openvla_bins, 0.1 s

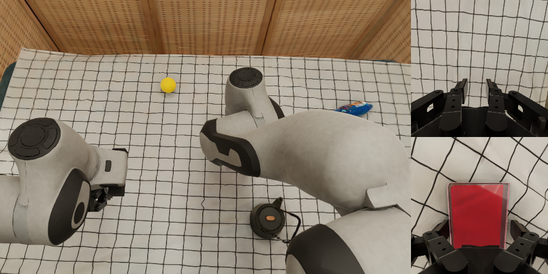R 105 33 904, 7 48 87, 44 77 -46, 85. L -235 122 712, 0 37 93, 2 93 -37, 28. Camera 870, 0 -37 -93

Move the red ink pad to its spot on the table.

129 130 128 130 127 129 255 128 128 128 128 128 128 84
